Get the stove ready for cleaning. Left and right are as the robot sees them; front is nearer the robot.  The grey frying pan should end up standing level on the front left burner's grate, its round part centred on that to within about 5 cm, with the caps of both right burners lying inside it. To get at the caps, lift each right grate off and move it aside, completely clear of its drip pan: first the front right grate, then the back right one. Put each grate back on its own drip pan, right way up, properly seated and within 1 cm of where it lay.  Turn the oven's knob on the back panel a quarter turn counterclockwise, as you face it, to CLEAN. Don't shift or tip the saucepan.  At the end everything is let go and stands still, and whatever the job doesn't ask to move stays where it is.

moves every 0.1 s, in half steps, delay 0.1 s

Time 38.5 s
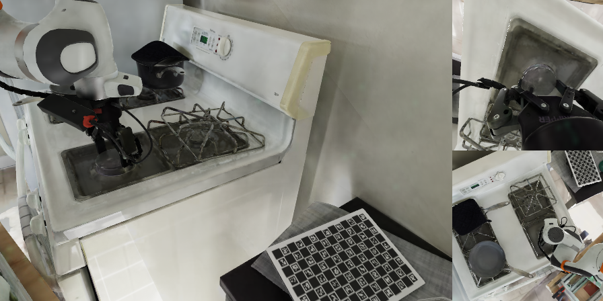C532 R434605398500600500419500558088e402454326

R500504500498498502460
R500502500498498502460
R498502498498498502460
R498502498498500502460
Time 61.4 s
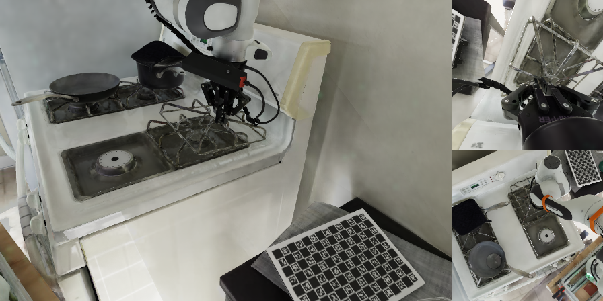C532 R496584422492599510416488553016e424463342

R385462440501502492490
R388480438503502492490
R393486443505502491490
R396488447506502489490
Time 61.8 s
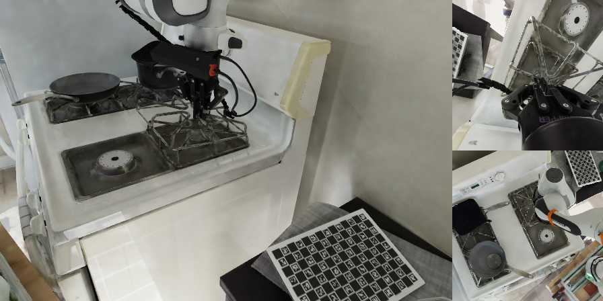C532 R481582415493600507416490554016e415458334

R398486449506502487490
R398484451508502487490
R398482451508500487490
R400482452508500487490
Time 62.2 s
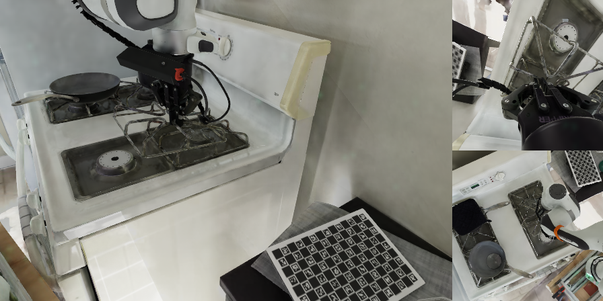C532 R468583408496600505416494554016e407455325

R400484450508500487490
R402484452508502487490
R404486450510502487490
R404486450510502487490
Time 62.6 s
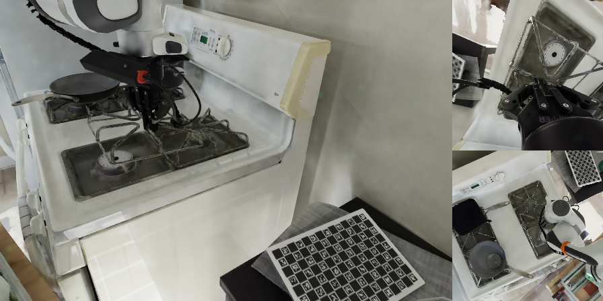C532 R454583402498600504416496555016e399453316

R412486453510500487490
R434486465510500487490
R453500473510500487490
R468514481510500489490
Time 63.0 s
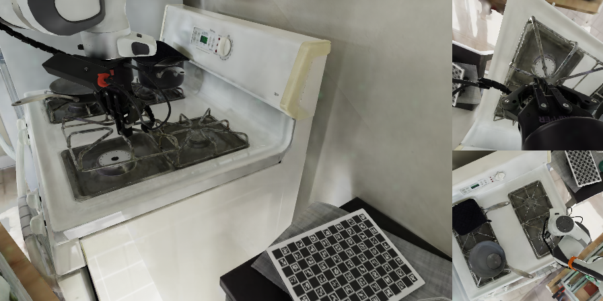C532 R442583396501600504416499555016e392454308

R476524486509500491490
R479524491507500491490
R488522496507500493490
R495518503509500493490
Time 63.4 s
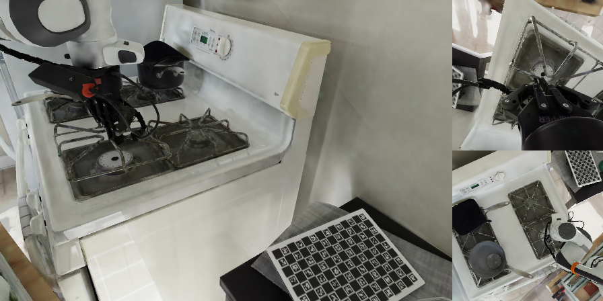C532 R439587393502600504416500555016e390454306

R501518506509500493490
R503518508509500495490
R503520508507500495490
R503520508507500495490
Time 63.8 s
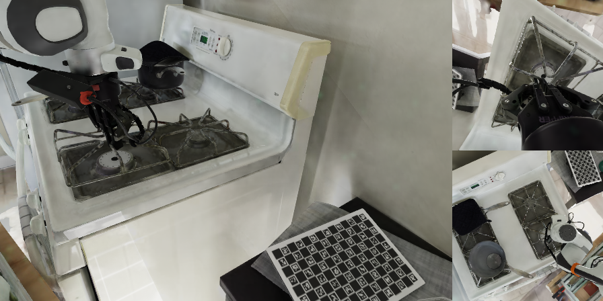C532 R439590393503600505417500555016e391454308

R503514508507500495490
R503508508507500495490
R503502508507500495490
R503498508507500495490
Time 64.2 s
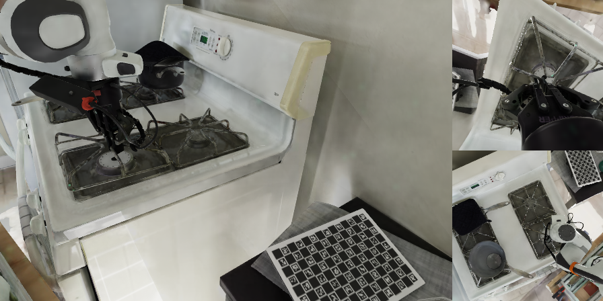C532 R439592393503600504417500555016e392453310

R503496508507500495490
R503496508507500495490
R501498504507500495490
hold
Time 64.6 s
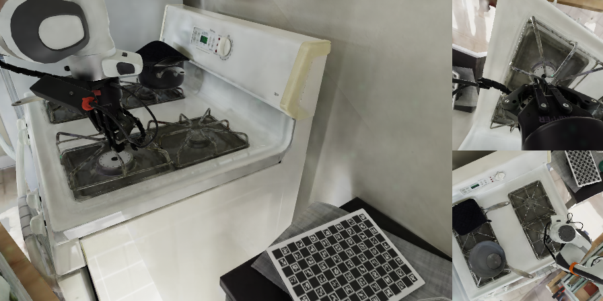C532 R439592395504600507416500555016e392453310

R503500496
R503498494
R503494496
R502494498
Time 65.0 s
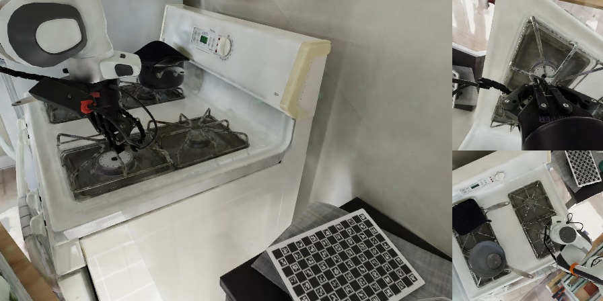C532 R439592394505600507417500555016e392453310

R500494500
hold
hold
hold
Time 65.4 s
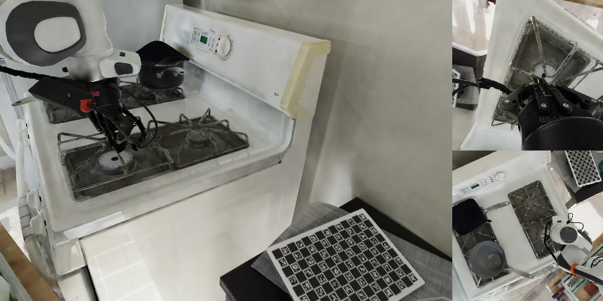C532 R439591394506599508417500555016e391453309

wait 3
R500510500
R500518502
R502520502
R501524504498498502490
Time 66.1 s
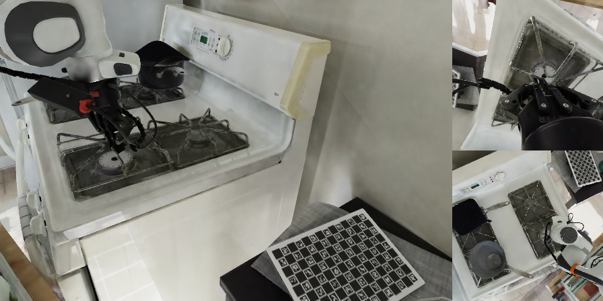C532 R439592394505600508417500555016e391453309

R505526507
R505526509
R507528509
R507530509
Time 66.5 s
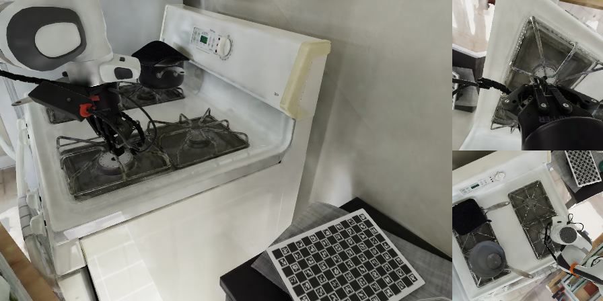C532 R439594393505600507417500555016e392453311

R507524509
R505520509
R505514509
R507510509
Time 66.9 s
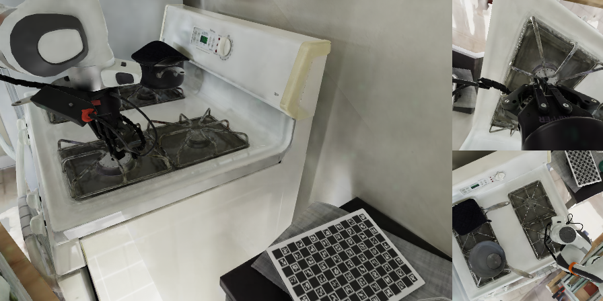C532 R439596393504600507417500555016e394453313

R507508509
R507508509
R505508509500498500514
R505506507
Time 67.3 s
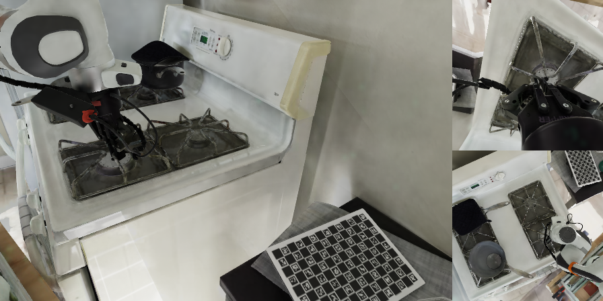C532 R439597394505600507417500555016e394453314

R505504505
R504502503500498500496
R500504498498498500490
R499506494498498500493
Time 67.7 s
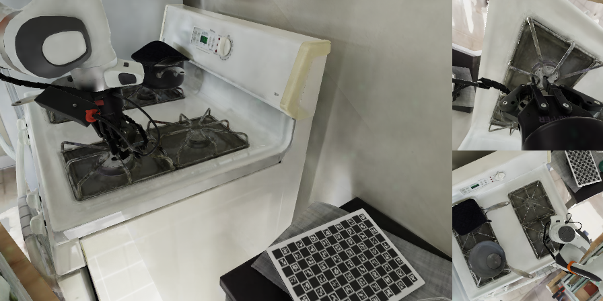C532 R440596395505600508417500555019e395453315

R497506494
R495506493
R497506494
R497504494
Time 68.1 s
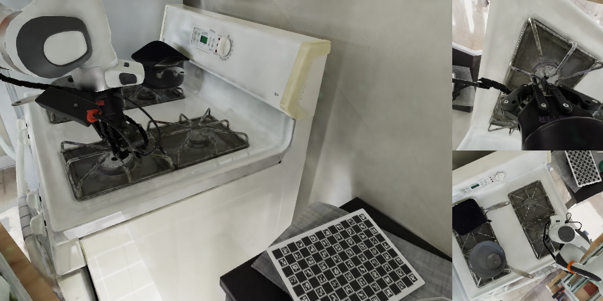C532 R440597395505600508416500555020e395453316

R497504495
R497504495
R497504495
R497504495
R497502495
R497502495
R497502495
R497502495
R499502496
R498500498
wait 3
R498470498500500500526
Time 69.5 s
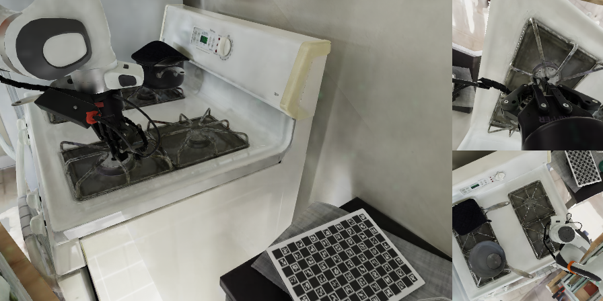C532 R440597395505600507416500554020e395453315

R497440495500500500526
R522418513500500502523
R552402535500502502514
R573418553500500502505
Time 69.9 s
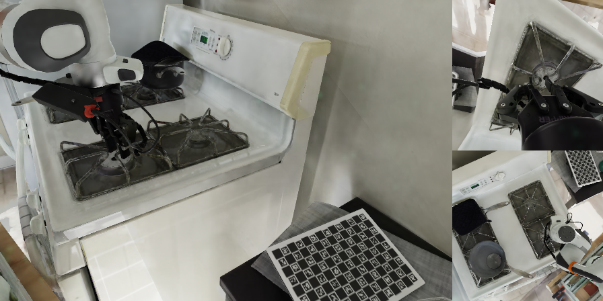C532 R441591395505600506416501555046e394453313

R589442559497500504500
R595470560493500505500
R572488546493500505500
R574498551493498505500
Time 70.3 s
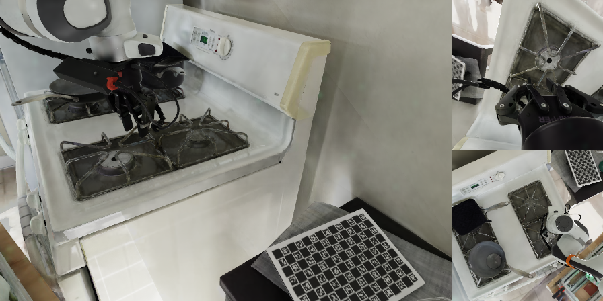C532 R452584402505600507417500556046e396453315

R577498555493498505500
R586494561493498505500
R572492548493498505500
R576492551493498505500
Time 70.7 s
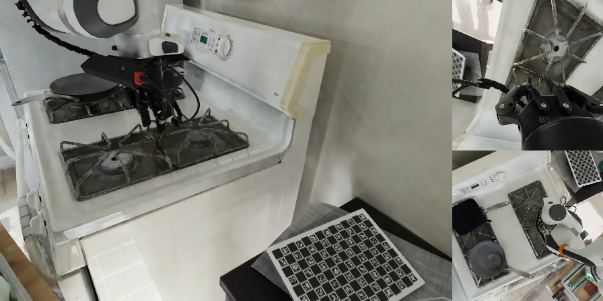C532 R461584409504600505417500556046e403454323

R579492553493498505500
R588490561493498505500
R574490549494498503500
R572492548494498503500
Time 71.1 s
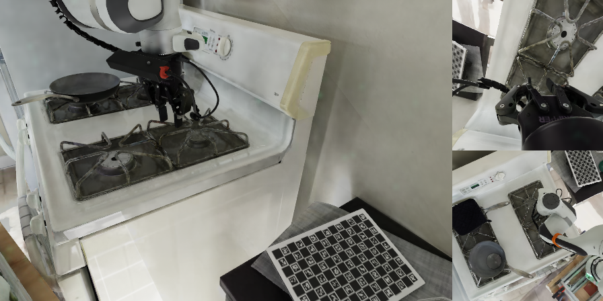C532 R470584415502600503417500556046e409456330

R568492546494498503500
R564488545495498503500
R563488541495498503500
R554488534
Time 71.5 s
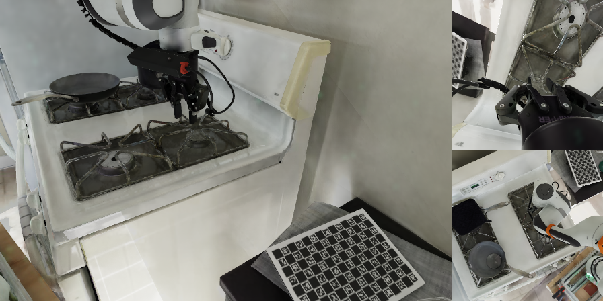C532 R477584420502600502418500557046e415458336

R546488529
R539488526
R535488521
R534486519495498503500
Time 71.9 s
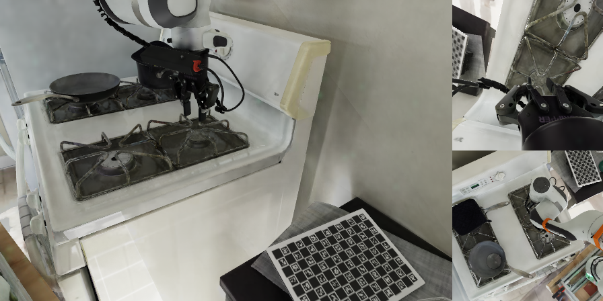C532 R482584423501600501418500557046e418460339

R532486517
R532486519
R530486516
R524486514
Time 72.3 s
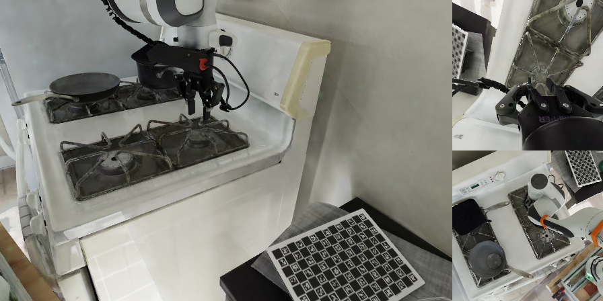C532 R484584425500600500418500557046e420461341

R519486509
R515486506
R513486506
R514486504
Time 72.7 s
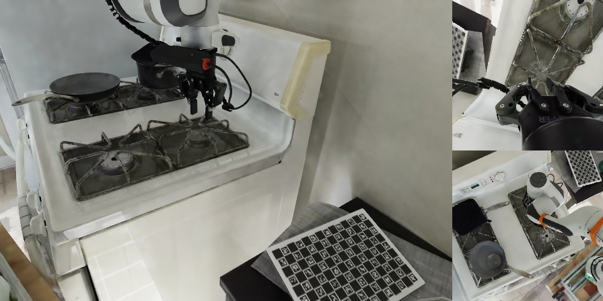C532 R485585426500600500418500557046e421462342

R514486504
R512488504
R508492503
R504496503
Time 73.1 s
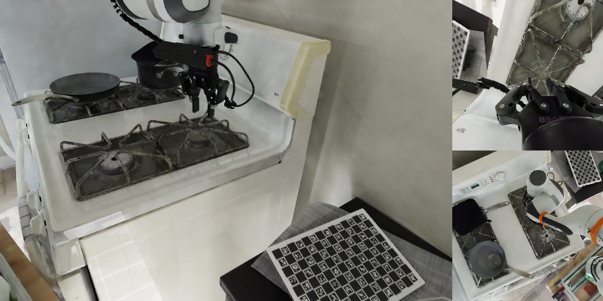C532 R487583426500600499417500556046e421462342

hold
hold
hold
hold
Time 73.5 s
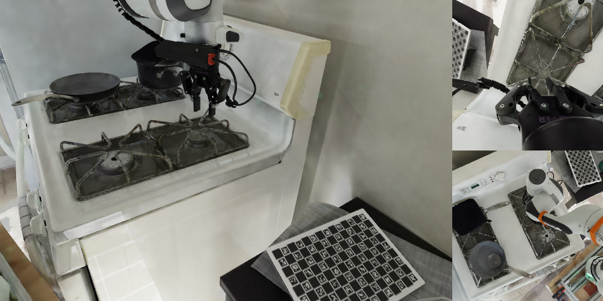C532 R487583426499600499417500556046e422463343

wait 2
R498524502
R496544501
R496552501
R497556504
R499550506
R501544506
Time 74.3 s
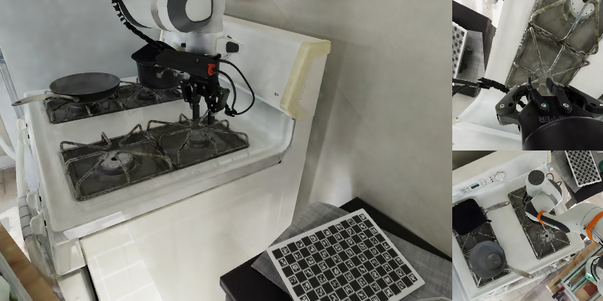C532 R486590426498600497417500556046e424464345

R501534506505500497500
R501528504505500495500
R499524504505500495500
R499522504505500495500
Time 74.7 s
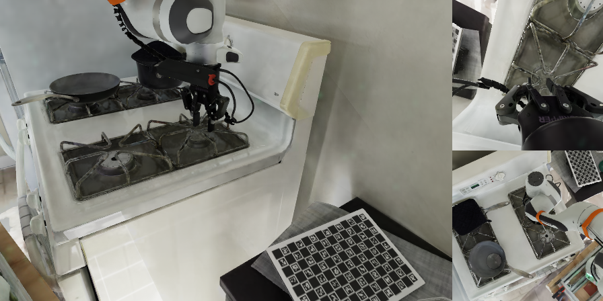C532 R487594426498600498417500556046e425466347

R499522504505500497500
R499524504
R499518504505500497500
R501514504505500495500
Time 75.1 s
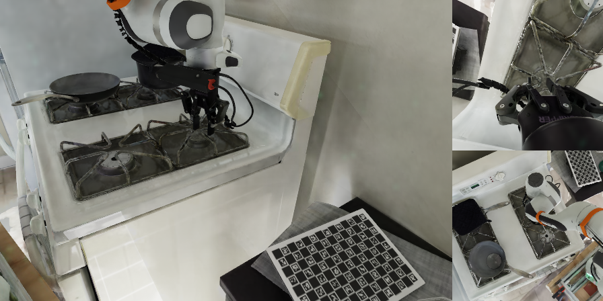C532 R486597426498600497417500556046e426466348

R501508504505500495500
R502504502505500495500
R500504502
R500504502
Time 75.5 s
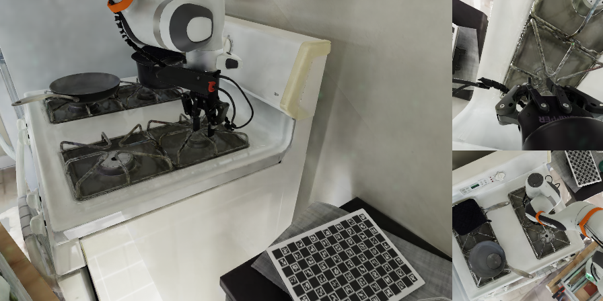C532 R487598426498600498417500555046e426467349

hold
hold
hold
R498496498
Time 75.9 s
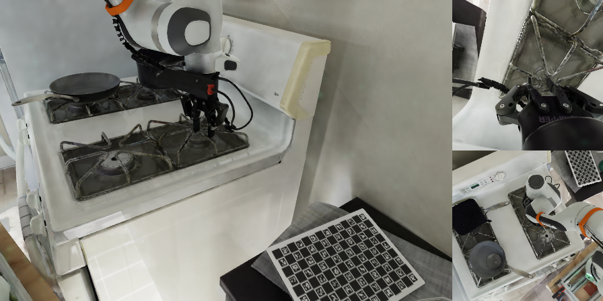C532 R487599427500600500416500555046e426467349

R498494498
R498494498
R498494498
R498496498
hold
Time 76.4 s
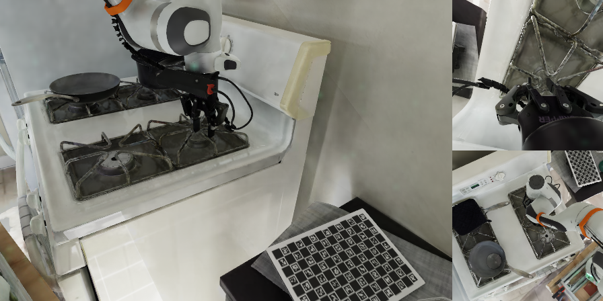C532 R487598427500600500417500555046e426466348

hold
hold
hold
hold
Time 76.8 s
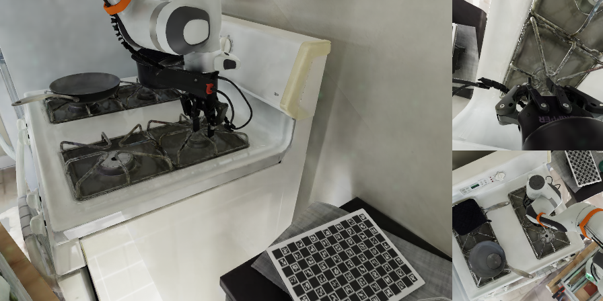C532 R486598426500600500417500556046e426466348

R500500502
R502500502
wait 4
R502500502500500502460
R502500502500500502460
R502500502500500502460
R502500502500500502467
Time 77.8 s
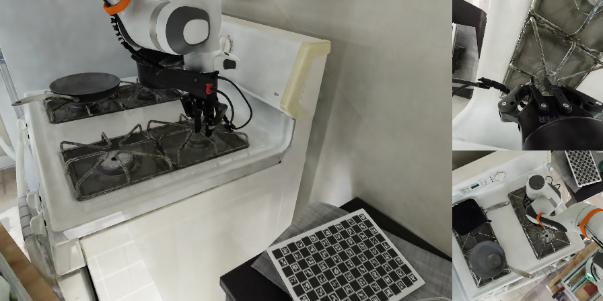C532 R487598426500600500417500556024e426466348

R500500502500500502476
R500502500498500502484
R500502500498500502484
R500502500500500502484
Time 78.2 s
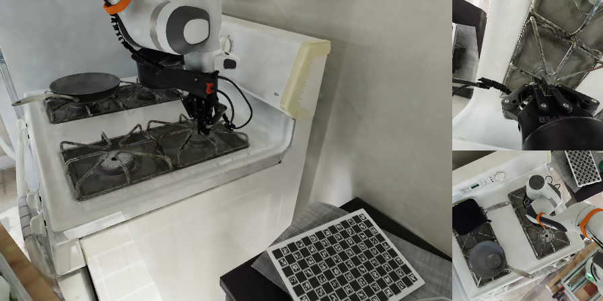C532 R487598427500600500417500556016e426466348

hold
hold
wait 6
R500472500
R500444502
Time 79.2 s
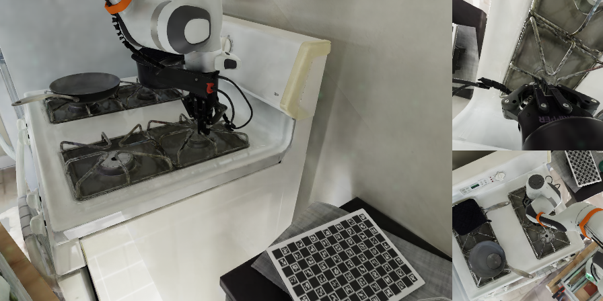C532 R487598426500600499417500556016e426466348

R483410494
R465378489501498496490
R439386477503498494490
R416408468503498492490
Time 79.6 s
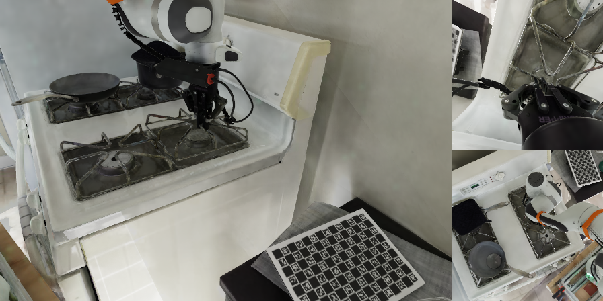C532 R485589426498600498417500556016e423464345

R397438455503500490490
R415462458501500492490
R415470456501500490490
R419472456504502488490
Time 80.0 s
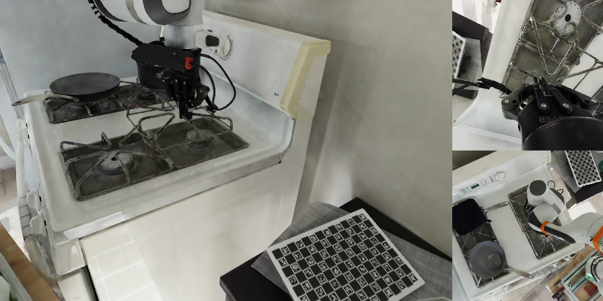C532 R473585421498600497416500555016e415459338

R416470454504502486490
R436470465506502487490
R432468464506500485490
R428468464506500483490
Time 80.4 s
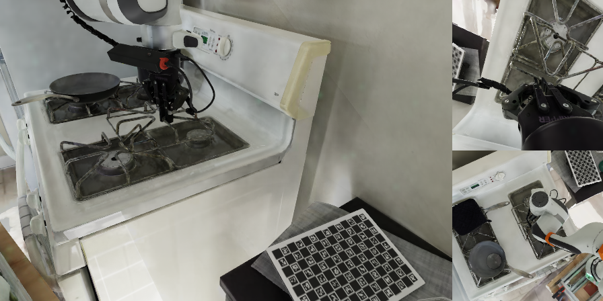C532 R462584416498600495417501555016e409456332

R419468458506500483490
R436470469506500485490
R434470467508500485490
R432470464508500483490
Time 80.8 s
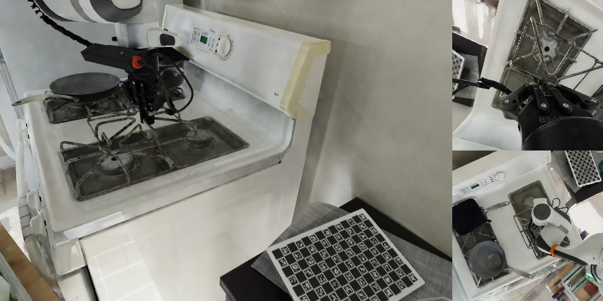C532 R451583411500600494416504555016e403454325

R423472459508502483490
R440474467508502485490
R438480467508500483490
R438488467508500483490
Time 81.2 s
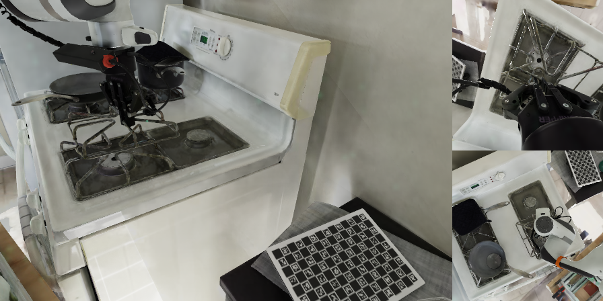C532 R441582407503600493417506555016e397453319

R442492470508500483490
R445498472509500481490
R455500476509500481490
R464500481509500481490
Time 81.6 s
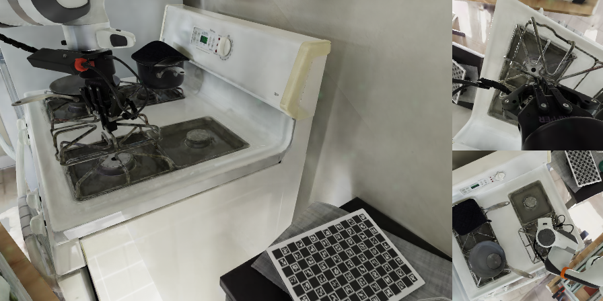C532 R431584402506600492417510555016e392453314

R478496487510500483490
R487500492510500485490
R494500497510500487490
R498502500510500487490
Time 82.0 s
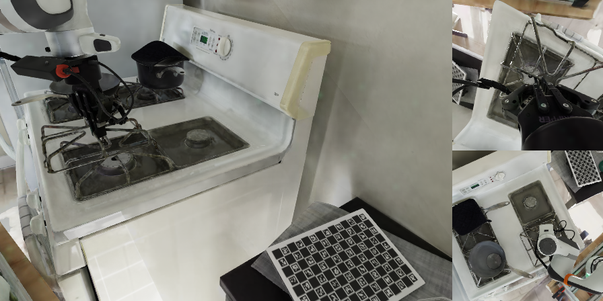C532 R427586400509599492417512555016e390453312

R498502502510500487490
R501504504510500489490
R503506506510500489490
R505510507509500491490
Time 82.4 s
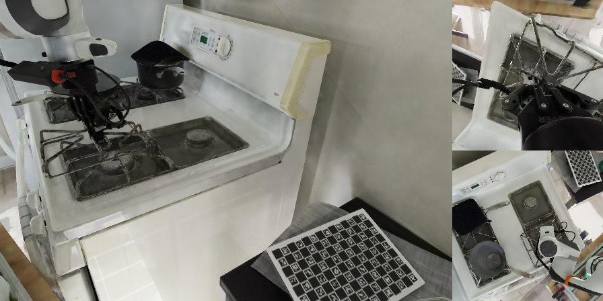C532 R427588399510599492417513555016e390453312

R505506509509500491490
R505506507507500491490
R503504506507500493490
R503502505507500493490
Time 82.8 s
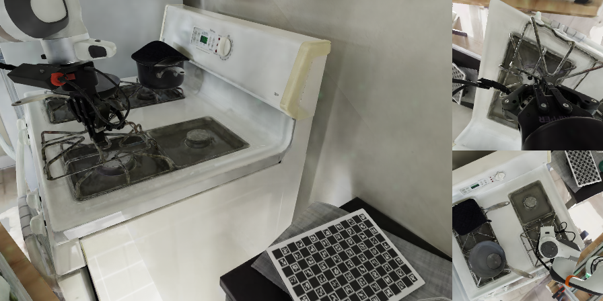C532 R427589399511599494418513555016e390453312

R505502505507498493490
R505502505505498493514
R503500505505500495500
hold
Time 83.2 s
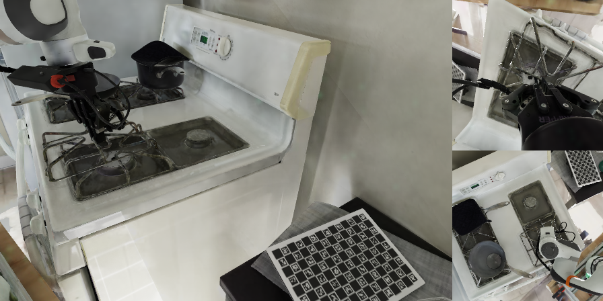C532 R427589400513599495418513555023e390453312

R502498502503500496496
R502496502502500498490
R500496500500500498493
hold
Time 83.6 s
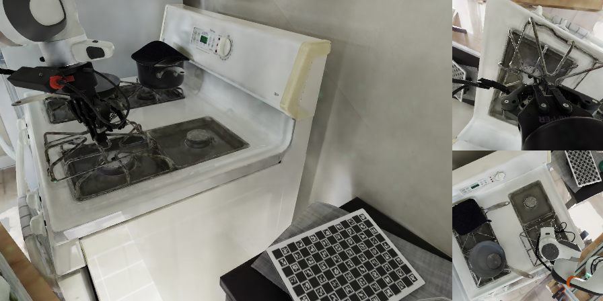C532 R427589400514599497418514556020e390454312

R499500496
R499500496
R501502494
R501502494
R501502494
R501502494
R501502494
R501500496
R501500496
R501500496
R501500496
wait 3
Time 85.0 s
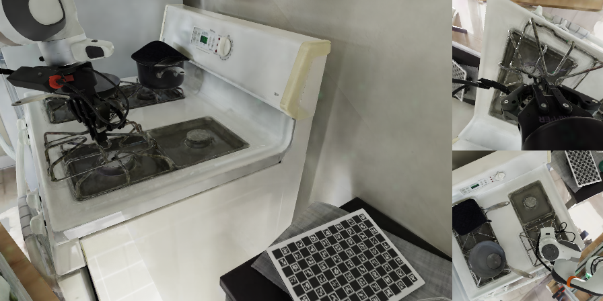C532 R427589400514599496418514556020e389454312

hold
hold
hold
R496470501500500500526
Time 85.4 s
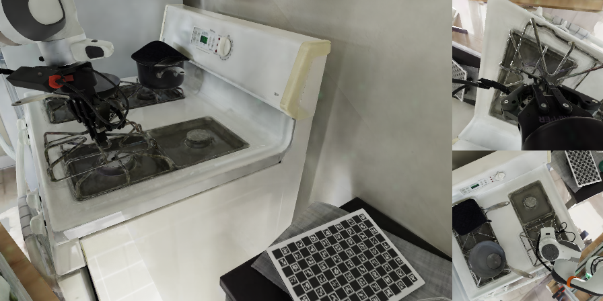C532 R427589400514599496418514556020e389454311

R492442503500500500526
R515420520502500502540
R537408541505498507540
R557434554507498511540
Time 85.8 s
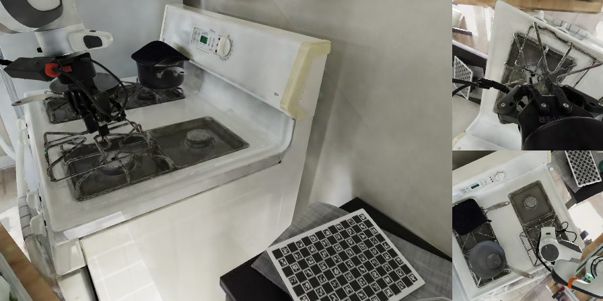C532 R430581400516598495419517556050e388454308

R575466559504498513531
R583494558502498514523
R562512549500496514513
R565518554500496514500
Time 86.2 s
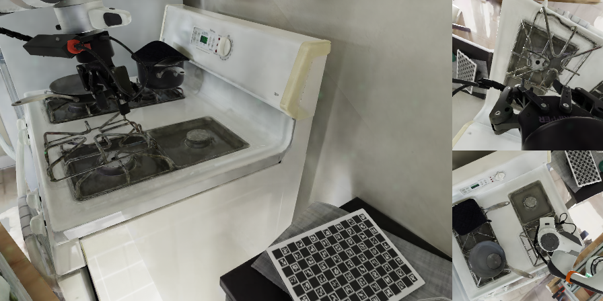C532 R440575405514599497419513557082e390454310

R571520558500496512500
R584518566502496512500
R571516558503496510500
R575518559503496508500
